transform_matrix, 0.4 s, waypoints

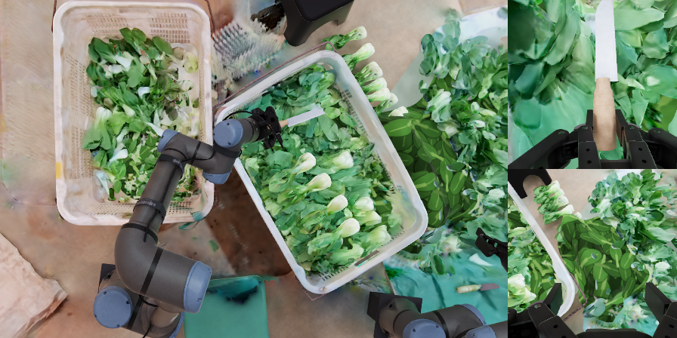R 376 -539 605, 48 3 -88, 3 -100 -1, 88. L 609 71 290, 20 -54 -82, -88 -47 9, 26. Camera 443 310 1896, 1 -12 -99, 13 -98 12
right matrix: 0.876 0.032 0.481 0.376 0.023 -0.999 0.026 -0.539 0.482 -0.011 -0.876 0.605; gripper: 0.088
left matrix: 0.427 -0.881 0.205 0.609 -0.702 -0.466 -0.538 0.071 0.569 0.086 -0.818 0.290; gripper: 0.026

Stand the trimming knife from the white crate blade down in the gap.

left matrix: 0.450 -0.886 0.112 0.596 -0.759 -0.445 -0.475 0.073 0.470 0.129 -0.873 0.346; gripper: 0.000
